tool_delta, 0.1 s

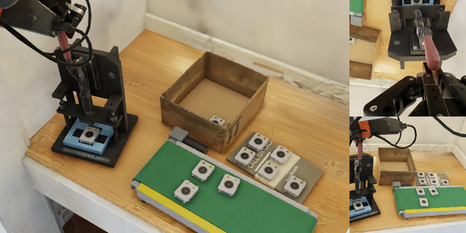R -218 534 720, 12 94 32, -94 1 33, 9. Camera 899, 0 74 67, 100 0 0

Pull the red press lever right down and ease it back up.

R449502510498505497501
